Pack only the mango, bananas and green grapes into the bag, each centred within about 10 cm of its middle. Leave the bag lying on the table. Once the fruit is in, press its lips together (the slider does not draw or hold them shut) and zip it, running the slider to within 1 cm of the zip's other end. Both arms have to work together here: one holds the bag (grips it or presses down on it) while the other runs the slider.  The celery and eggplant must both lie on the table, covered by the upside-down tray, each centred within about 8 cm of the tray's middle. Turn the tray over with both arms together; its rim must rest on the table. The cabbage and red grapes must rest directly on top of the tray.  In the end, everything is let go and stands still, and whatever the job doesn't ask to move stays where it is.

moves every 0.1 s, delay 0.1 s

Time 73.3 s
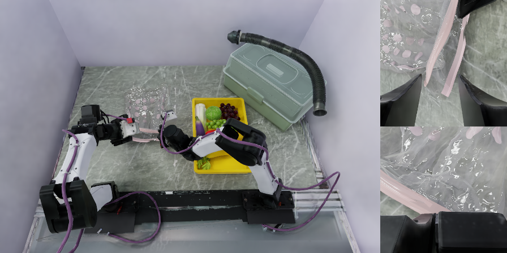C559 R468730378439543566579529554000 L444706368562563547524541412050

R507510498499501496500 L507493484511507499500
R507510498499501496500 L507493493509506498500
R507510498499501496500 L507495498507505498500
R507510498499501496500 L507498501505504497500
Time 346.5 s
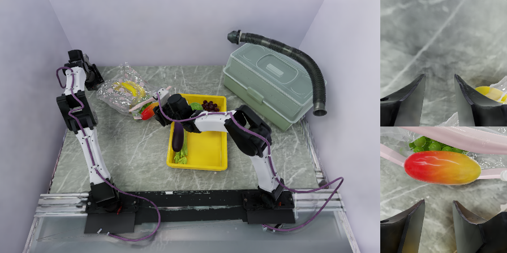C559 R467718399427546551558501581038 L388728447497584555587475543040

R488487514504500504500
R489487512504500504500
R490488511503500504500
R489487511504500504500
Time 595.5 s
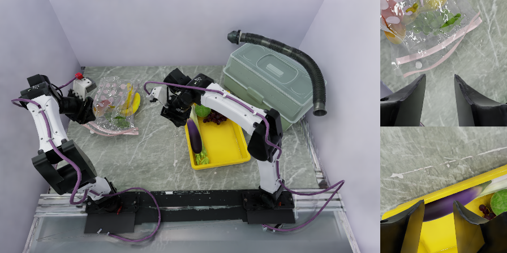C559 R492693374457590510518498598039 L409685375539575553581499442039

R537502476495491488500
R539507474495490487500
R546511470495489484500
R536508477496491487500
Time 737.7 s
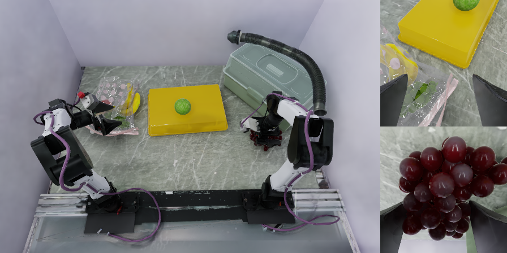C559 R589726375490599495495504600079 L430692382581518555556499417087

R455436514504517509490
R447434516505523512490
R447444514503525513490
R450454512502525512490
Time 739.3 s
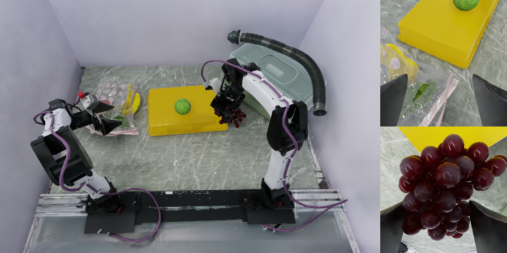C559 R543705395479597509552503585079 L430692382581518555556499417087

R467482530507515505490
R468483528506516505490
R468483528506517505490
R463481535507519505490
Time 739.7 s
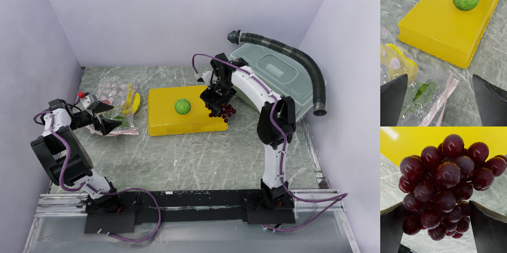C559 R533705402479597514563503578079 L430692382581518555556499417087

R465490531505516503490
R472498524501513500490
R481502517499510498490
R490498512499507498490
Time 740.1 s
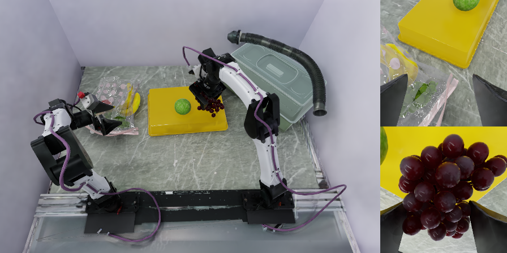C559 R522708410481597517572502570079 L430692382581518555556499417087

R496496507500505499490
R500493503501503499490
R500495503501502500490
R499495504
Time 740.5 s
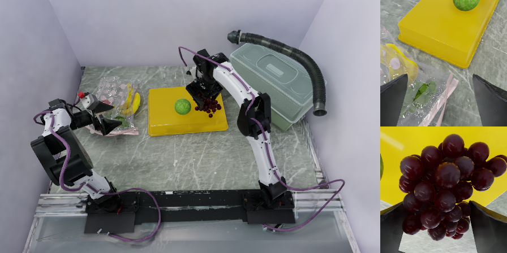C559 R521710411484598515574502567079 L430692382581518555556499417087

R499498504501501500490
R499501504500501499490
R499504504
R499507504
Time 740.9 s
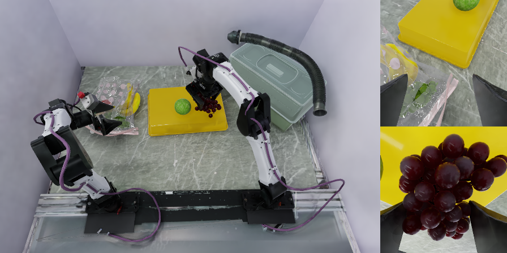C559 R521710411485598514574502567079 L430692382581518555556498417088

R500508504
R499508504
R500508504
R500507504
R500507504
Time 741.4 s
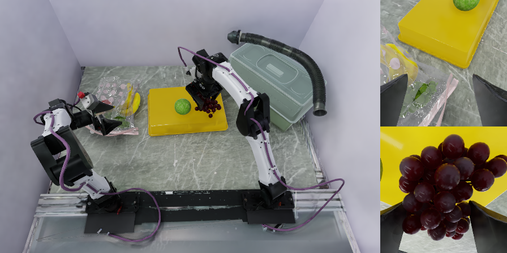C559 R521710411485598515575502567079 L430692382581518555556498417088

R500507503
R500507503
R500507503
R500507503
R500507503
R500507503
R500507503499499500514
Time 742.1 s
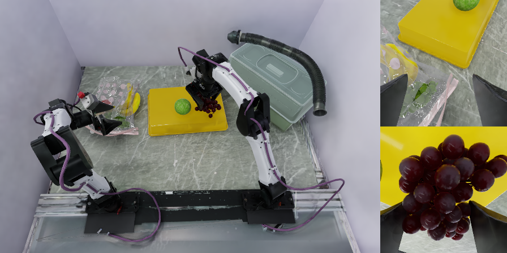C559 R521711411485598515575501566079 L430692382581518555556498417088

R500506503500499500510
R500506503500499500509
R500503503
R498496505
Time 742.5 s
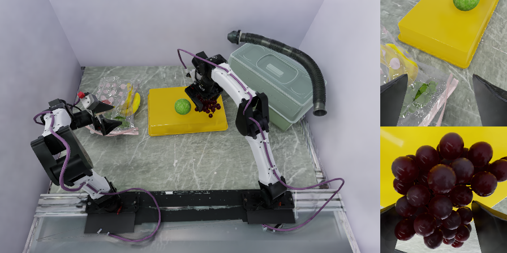C559 R521714410487598512575502566088 L430692382581518555556498417088

R498493506503499501500
R499493504
R499493504
R499494504
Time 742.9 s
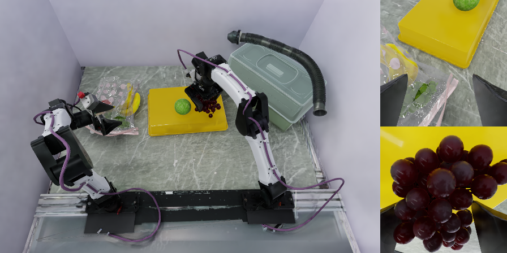C559 R521714411486598513575502567088 L430692382581518555556498417088

R501482501504500503500
R504473497505500504500
R506462494507500506500
R508449492509501508500
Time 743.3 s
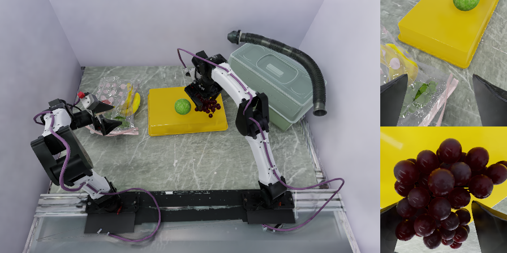C559 R521712411485598515574501567088 L430692382581518555556498417088

R510440489512501510500
R511440487512501511500
R520446474514503512500
R525452466515504514500
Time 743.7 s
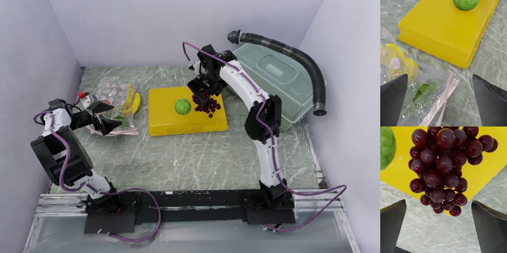C559 R524696407478594525574500567088 L430692382581518555556498417088

R527459462516505514500
R522458469518505515500
R517462476518506515500
R509478486512505512500
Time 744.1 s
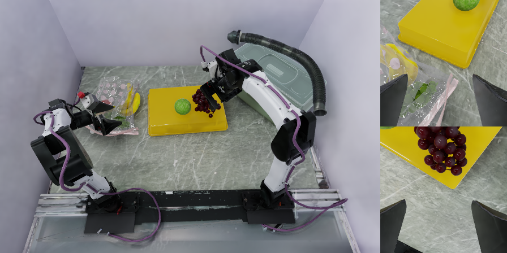C559 R533686394471588536576498565088 L430692382581518555556498417088

R509484485509505511500
R509487486508504510500
R511489482507505509500
R511484482507504509500
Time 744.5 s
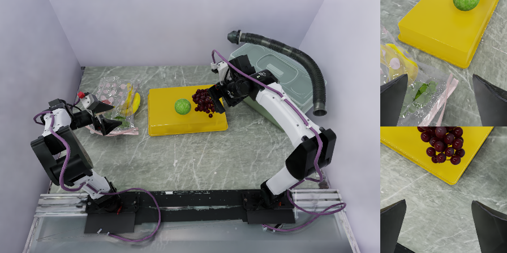C559 R538681388465582545578498563088 L430692382581518555556498417088

R508483486508504509500
R505490492505503508500
R504496494503503507500
R503498495502503506500
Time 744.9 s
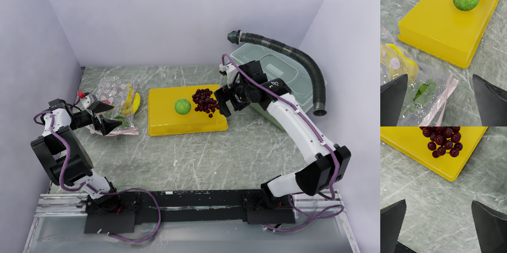C559 R540676384462577551579497562088 L430692382581518555556498417088

R503498494502503506500
R504496492503503506500
R504494493503503506500
R504494493503503506500
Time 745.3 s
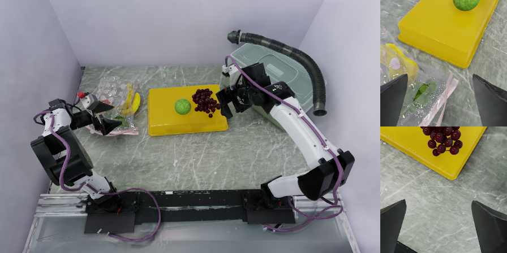C559 R542676382461575553579498561088 L430692382581518555556498417088

R503496495502503506500
R501499496501502505500
R500501498500502504500
R499501500500502504500
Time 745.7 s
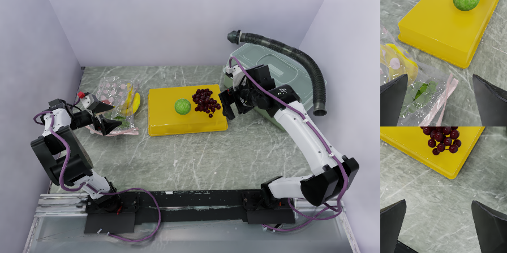C559 R543674381460574555580498560088 L430692382581518555556498417088

R499502500500502504500
R499502500500502504500
R499501500500502504500
R499499500501501503500
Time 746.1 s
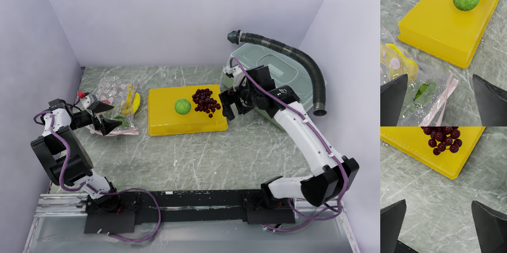C559 R543675381460574555580500559088 L430692382581518555556498417088

R499497501
hold
hold
hold
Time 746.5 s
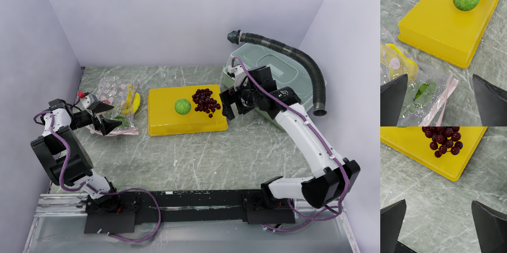C559 R543674381458572556581501559088 L430692382581518555556498417088

hold
hold
hold
hold
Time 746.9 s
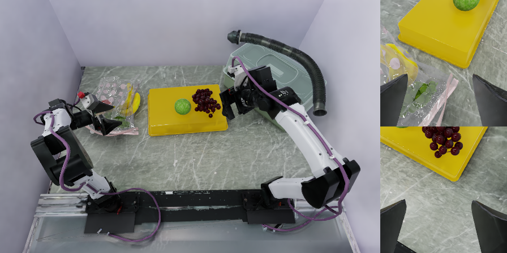C559 R543674381458572556581501559088 L430692382581518555556498417088

hold
hold
hold
hold
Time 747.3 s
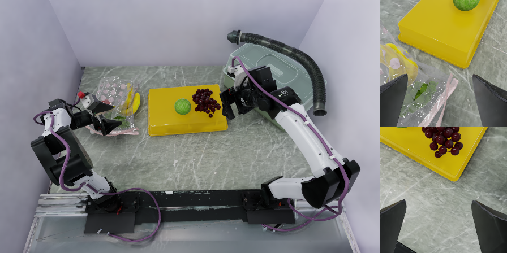C559 R543674381458572556581501559088 L430692382581518555556498417088

hold
hold
hold
hold
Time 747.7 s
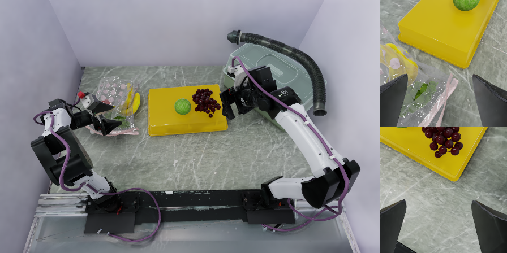C559 R543674381458572556581501559088 L430692382581518555556498417088

hold
hold
hold
hold
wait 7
done
